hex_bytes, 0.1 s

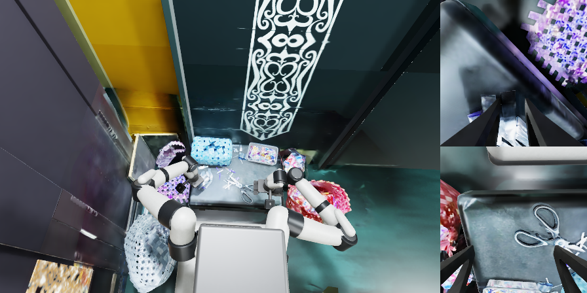R 226 1202 435, -3 100 -3, -100 -3 7, 89. L -139 1322 536, 1 100 0, -69 1 72, 27. Camera 1340, 0 86 51, 100 0 0

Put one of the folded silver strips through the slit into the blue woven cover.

8008008008008008000217F480880D7F97F37FEB37
